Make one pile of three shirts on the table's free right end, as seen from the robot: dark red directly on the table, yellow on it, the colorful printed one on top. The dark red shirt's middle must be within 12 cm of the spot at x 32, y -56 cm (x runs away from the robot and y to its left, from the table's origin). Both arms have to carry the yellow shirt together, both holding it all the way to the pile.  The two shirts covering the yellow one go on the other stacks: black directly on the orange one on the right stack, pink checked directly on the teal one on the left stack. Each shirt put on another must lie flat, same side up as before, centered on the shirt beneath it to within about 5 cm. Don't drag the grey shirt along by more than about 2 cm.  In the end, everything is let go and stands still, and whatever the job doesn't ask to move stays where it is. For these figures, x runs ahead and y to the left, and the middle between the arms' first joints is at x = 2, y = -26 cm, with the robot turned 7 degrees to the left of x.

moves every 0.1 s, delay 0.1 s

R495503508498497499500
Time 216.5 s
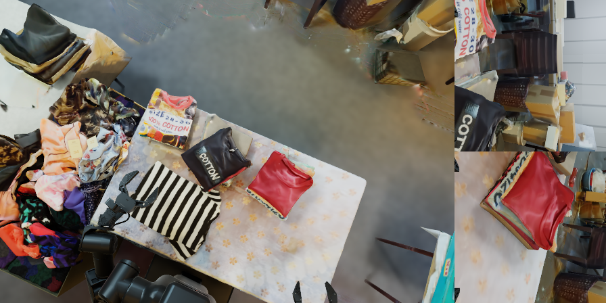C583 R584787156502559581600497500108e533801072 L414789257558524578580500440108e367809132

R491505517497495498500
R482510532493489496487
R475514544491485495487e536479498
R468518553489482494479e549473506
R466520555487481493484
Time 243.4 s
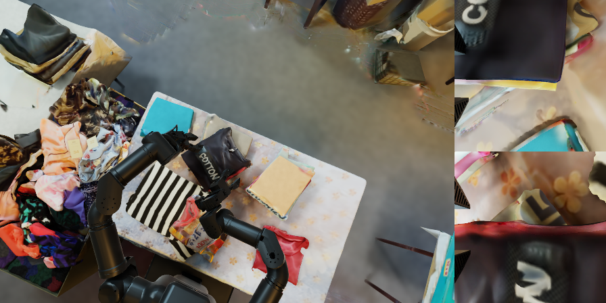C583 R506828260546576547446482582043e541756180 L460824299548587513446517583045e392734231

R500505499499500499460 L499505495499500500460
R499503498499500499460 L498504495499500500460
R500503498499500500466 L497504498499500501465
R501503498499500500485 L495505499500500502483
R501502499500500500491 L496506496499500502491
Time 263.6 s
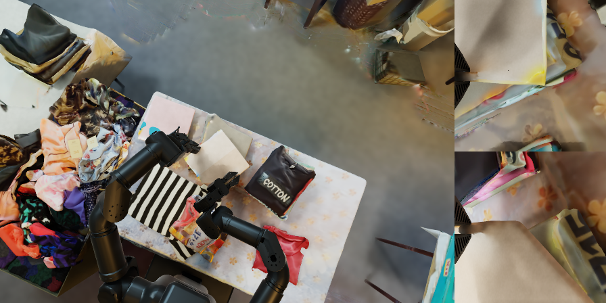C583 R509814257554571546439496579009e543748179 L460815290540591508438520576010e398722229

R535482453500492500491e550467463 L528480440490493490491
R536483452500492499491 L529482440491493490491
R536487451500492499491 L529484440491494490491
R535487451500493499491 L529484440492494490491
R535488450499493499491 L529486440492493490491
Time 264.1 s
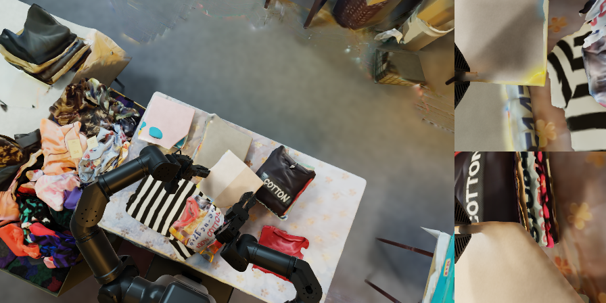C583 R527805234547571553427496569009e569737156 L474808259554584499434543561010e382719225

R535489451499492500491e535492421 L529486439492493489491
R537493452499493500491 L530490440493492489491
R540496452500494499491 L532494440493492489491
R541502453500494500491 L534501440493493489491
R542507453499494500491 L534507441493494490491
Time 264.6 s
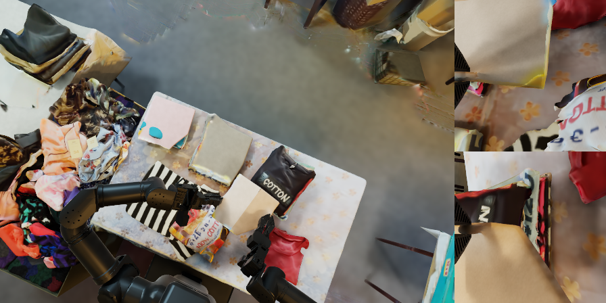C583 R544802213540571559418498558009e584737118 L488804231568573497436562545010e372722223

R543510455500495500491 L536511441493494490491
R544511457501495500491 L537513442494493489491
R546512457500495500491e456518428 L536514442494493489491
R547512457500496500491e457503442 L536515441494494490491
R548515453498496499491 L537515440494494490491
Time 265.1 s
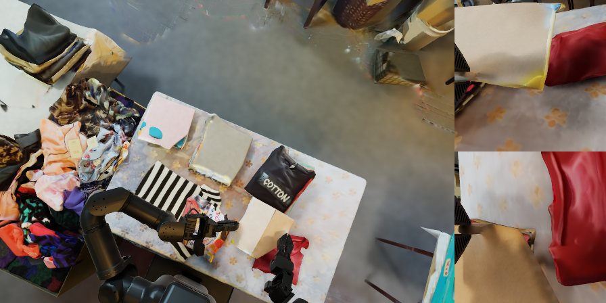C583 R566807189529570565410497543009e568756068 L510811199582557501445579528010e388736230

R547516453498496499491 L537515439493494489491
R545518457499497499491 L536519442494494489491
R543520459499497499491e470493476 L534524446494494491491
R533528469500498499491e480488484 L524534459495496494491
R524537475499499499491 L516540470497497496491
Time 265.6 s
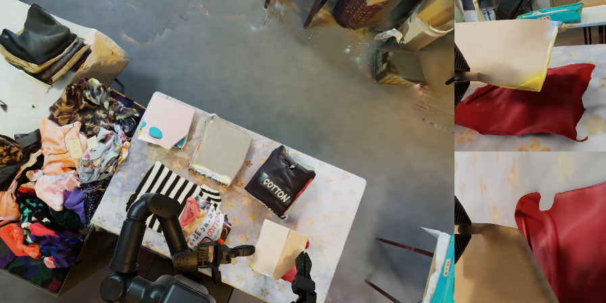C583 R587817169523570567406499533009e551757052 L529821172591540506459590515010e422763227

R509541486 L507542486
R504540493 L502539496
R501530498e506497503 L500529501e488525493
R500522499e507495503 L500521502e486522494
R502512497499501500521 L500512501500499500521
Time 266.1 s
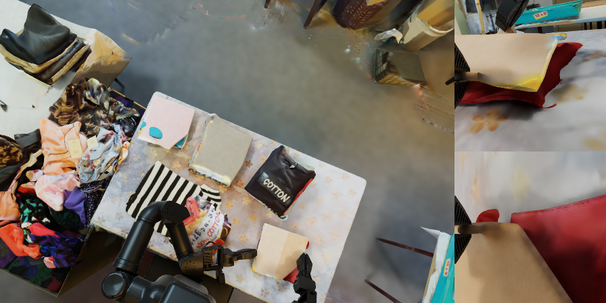C583 R591833165522570568405499532009e549756050 L532837166592538507462591513010e427780219

R502505497499501500521 L500503501500500500521
R503501499500501499517 L501499501500500500517
R503501499500501499507 L501499502500500500507
R502501498 L501499502
R502500498 L501499502
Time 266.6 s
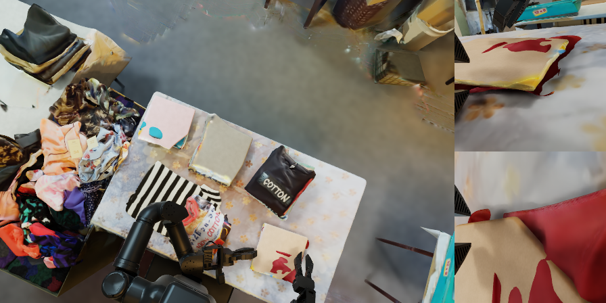C583 R591836165522571567405499533028e549755050 L532840166592538507461591513029e425783218

R502500499 L501499502
hold
hold
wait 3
R500491500500500500505 L500490500500500500506
R500483500500500500505 L500481500500500500506
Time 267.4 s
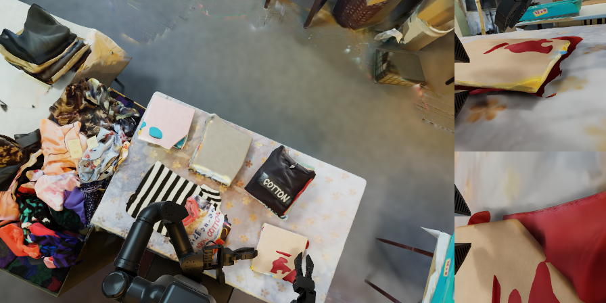C583 R591836165523571567406500533028e549755050 L532840167592538507461591513029e425783219

R497473501499500500511 L497469503500500500511
R494468502499500501509 L493464506501501502509e492481513
R479472507497500502510e507483502 L479469521502503507508e473467524
R466480509495501504506e513481506 L466477534503505511505
R447491513493500506500 L459482545505505513500
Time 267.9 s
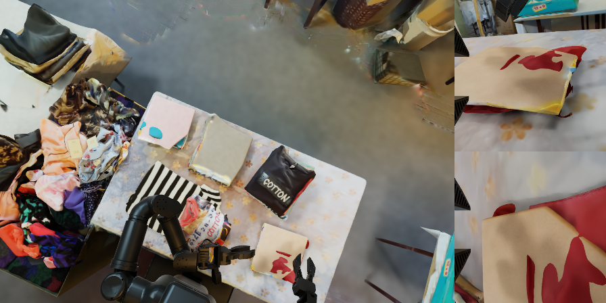C583 R585823166522574564407497535042e551750051 L525827173588547505453587516042e417770226

R441497515492501506500 L456486547506506514500
R435500517492501508500 L454489549506506515500
R435500517492501508500e538483534 L453489551506506515500
R433503516491500508500e540484543 L449492545506506515500
R433505513490500508500 L445495542507505516500
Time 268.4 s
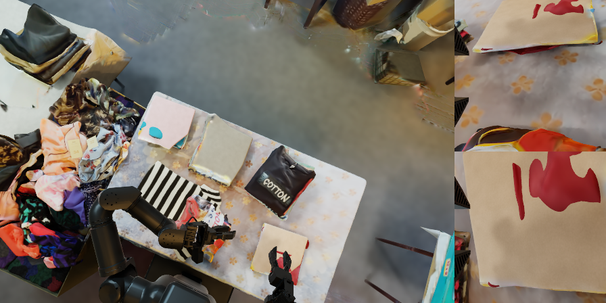C583 R559821173516583553409492541044e564745061 L502823193573568500434570527044e388743232

R433505513491500508500 L439499529506505516500
R432506513492500509500 L436501521506505516500
R431507512491500509500 L433504512505505516500
R432507511491501508500 L434504508505505515500
R435507510492500508500 L435505506505505514500
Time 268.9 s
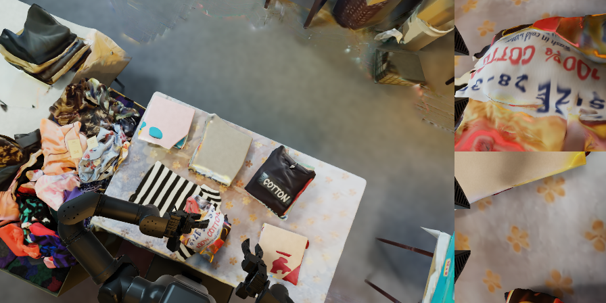C583 R523824181505593536414486548044e581747097 L465824207546589502419541542044e362731220

R438508508492500508500 L437505505505505514500
R449511507493500506500e491530563 L446509504503504512500
R457514507494500505500e487534548 L455512503503504510500
R471521504496501505500 L470519503502502507500
R485525502 L484525501501501503500
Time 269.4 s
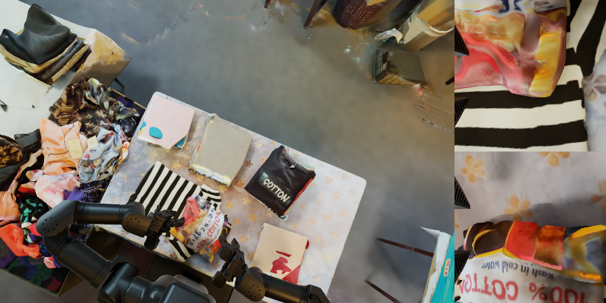C583 R499828185496597525416483552044e581757130 L438828208526596505416520551044e347735210

R495524499 L492524498
R498519497 L497520496
R500510498 L499511498
R500504498 L498505498
hold
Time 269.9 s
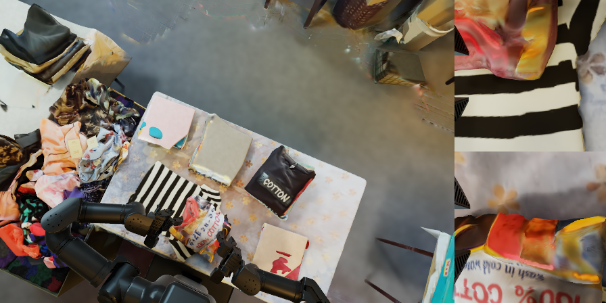C583 R495837185494597524417482553044e579762133 L434837209524597506416517552044e348738211

hold
R500501499 L500502499
R501503499 L500504498
R503505499 L500504498
R503505498 L500504497
R503505498 L500504498
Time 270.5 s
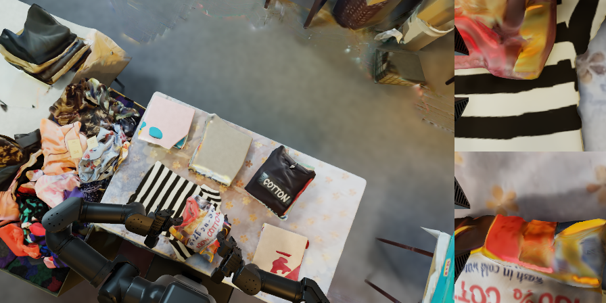C583 R496839185494597524417482552044e579762132 L434839209524597506416517551044e348738211

R502505499 L500503497
R502505499 L501503497
R501504499 L501503498
R501504499 L500503498
R500505500 L500504498
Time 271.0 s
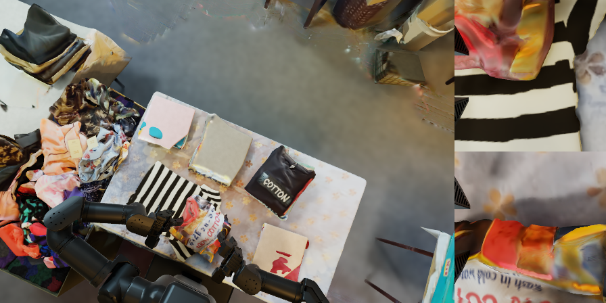C583 R496841184494597524417482552044e579763131 L434840208524597506416517551044e349738212

R500506500 L501505498
R499505500 L501504498
R499504500 L500503499
R499504500 L500502499
R499502500500500500460 L500500499499500500460
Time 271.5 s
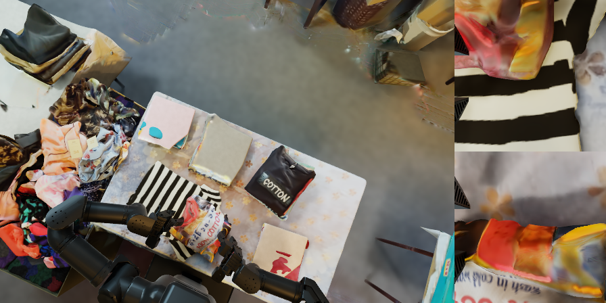C583 R496843185494597524417482552044e579764132 L434841208524597506416517552044e349738212

R500499499499500500460 L499497499499500500460
R503501497499500499465 L498498501500500501466
R503504496498500499482e500504496 L498500502501500501484
R502499496499500500491e499505498 L500500500500500500491
R502498496499500500491 L500500500500500500491
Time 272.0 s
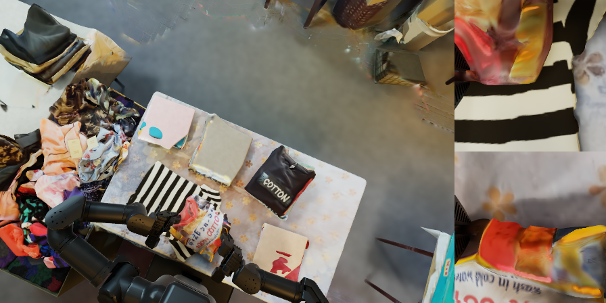C583 R496841185494597525416482552009e579764131 L434841207524597505416518551010e349738212

R500500500500500500491 L500500500500500500491
R500500500
hold
hold
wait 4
R501491500 L500491500
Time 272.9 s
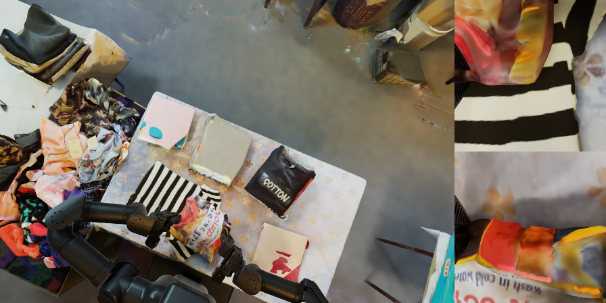C583 R496841184494597525416481552009e579764130 L434841207524597505416518551010e349738212

R501481500498499500491 L499481500500500499491
R503466502 L501466501500500497491
R503454504 L503456501500499497491
R516456503502498498491 L515458499500498496491
R527462500502497498491 L526464494499498494491
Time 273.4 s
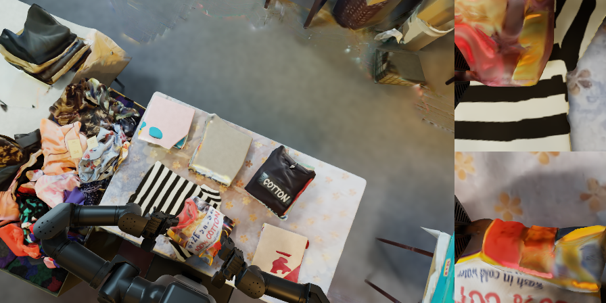C583 R496829183493598521416483551009e580759131 L434829206525597503416521550010e343739206

R543473494501497499491e509477446 L540475487498498493491
R554482491501497499491e505478433 L551485483498497492491
R559490487500498499491 L556492478497497492491
R560493487500498499491 L556495476496498492491
R561494487500497499491 L557496476496498492491
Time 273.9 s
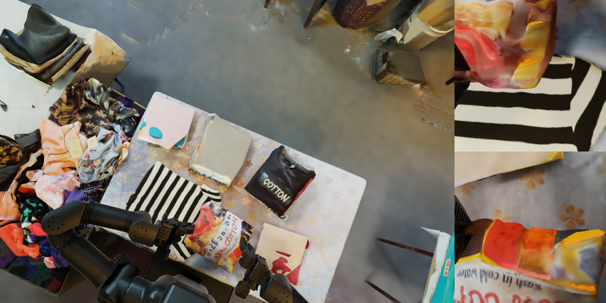C583 R522817178495598521412485545010e583746102 L458817197538592500416535542010e360726217

R562495487500497498491 L558497475496497492491
R561496486500498498491 L558497474497497491491
R561497487500498499491 L558498474497498491491
R562498486500497499491 L559500474496498492491
R562499487500498499491e497490492 L560501474496497492491
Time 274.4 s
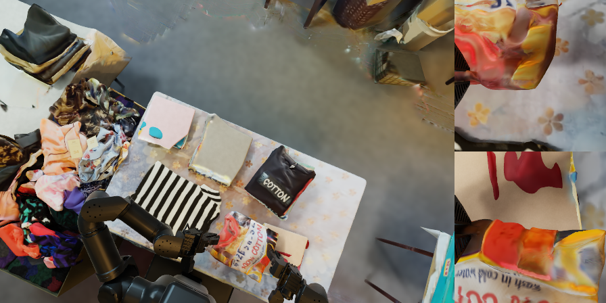C583 R553816170495598520409488539010e579741086 L488817186551586497420549535010e390725228

R561500487500498499491e499491498 L559501474496497491491
R561502485499497499491 L559501473495497491491
R558503485500497499491 L557504473496497492491
R557502488500498499491 L556505475496497492491
R546509490500499499491 L547512479497498493491
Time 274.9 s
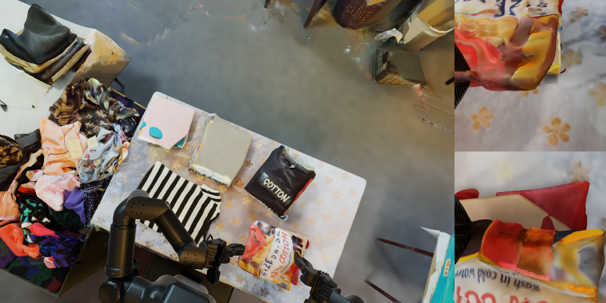C583 R585818162496598519406490533010e579739085 L518819174563578496426561527010e419736229

R537516494501499499491 L538519484498498494491
R519523497 L520527489498499497491
R506528501 L507531494e507531496
R500525502 L501527497e501528499
R498519499e501496502 L498521495
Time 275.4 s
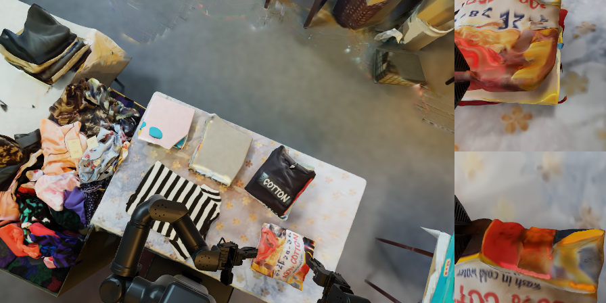C583 R598829160497598519406491532010e579740086 L531829170568573496430567524010e432749226

R499509501500499500521e500495502 L499510496499500500521
R499503500499499500521 L500502497499500500521
R499500501500500500517 L501499498500500499517
R499500501501500501507 L501499498500500499507
L501499498
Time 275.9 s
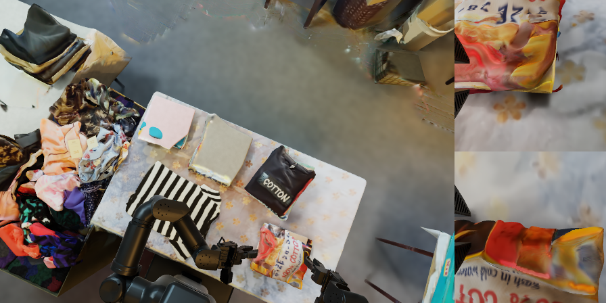C583 R598832160497598519405491531028e580740087 L531834169568573496429567523028e432753226

L501499498
hold
hold
hold
hold
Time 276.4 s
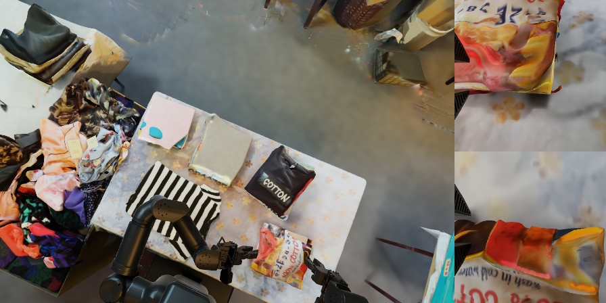C583 R598832160497598519405491531029e579739087 L531834169568573496430567523029e432753226

hold
hold
R500495500 L500491500500500500505
R500489500 L500482500500500500505
R501479501500500500509 L498470505500500501511
R502472502500501499509 L494462508501499501509e486487507
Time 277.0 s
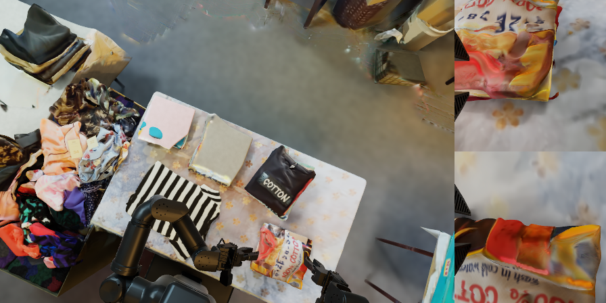C583 R597830159496598518405491531030e579739087 L530829168568574495429567523034e430750226

R506464502501501499512 L481459518502497502509e474483511
R509460500501500500508 L467463525501496505505
R514461498502500500506 L460467533502495506500
R515466494 L457470535503495506500
R517473488 L460476532503495506500
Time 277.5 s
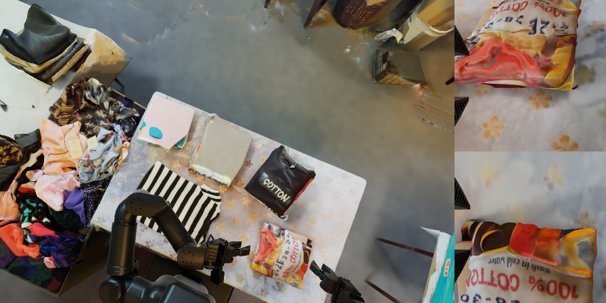C583 R601812159496598520406489531043e579735087 L515812180561579501422559519043e415740231

R515477490 L465478529503496505500
R512482492 L470482524502497505500
R511484493 L476485521501497504500
R508488495e495480500 L483489515501497502500
R506491496e494478501 L487492511501498502500
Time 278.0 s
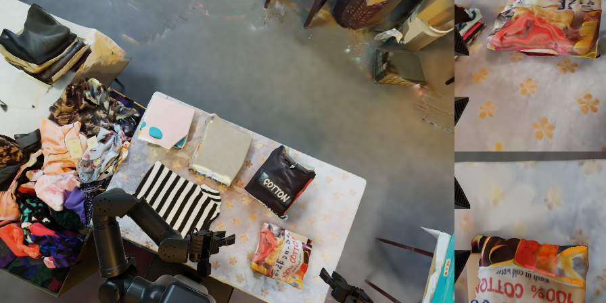C583 R607802155496598519405490531044e577725086 L499803192553585507416552515043e396733231

R504496496 L493496505
R502499498 L499497503
hold
R501498501
R501498501
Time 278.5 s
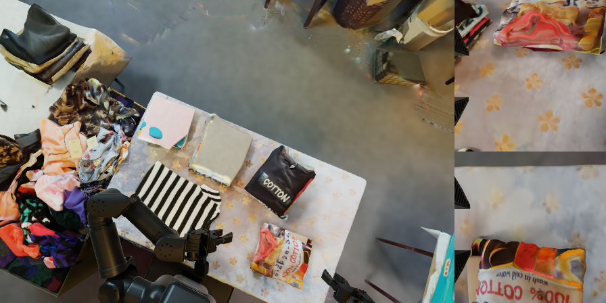C583 R608800154496598519405490531044e576720086 L496801194552585508415550514043e392731231

hold
hold
hold
hold
hold
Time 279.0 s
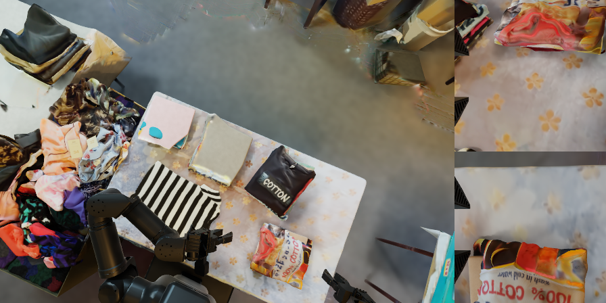C583 R608800154496598519405491531044e576720087 L496801194551585508415550514043e392731231

hold
hold
hold
hold
hold
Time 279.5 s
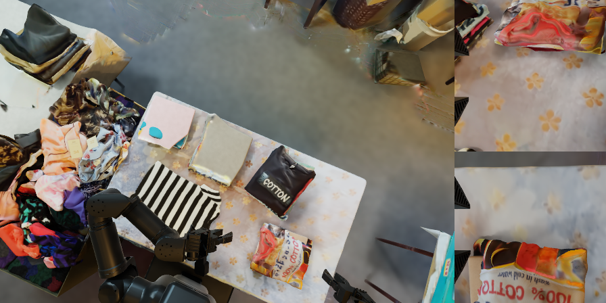C583 R608800154496598519405491531044e576720087 L496801194551585508415550514043e392731231

hold
hold
hold
hold
hold
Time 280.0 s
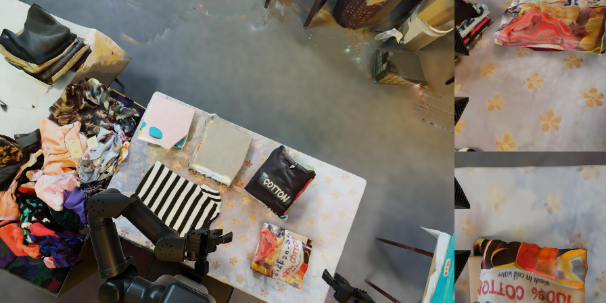C583 R608800154496598519405491531044e576720087 L496801194551585508415550514044e392731231

done
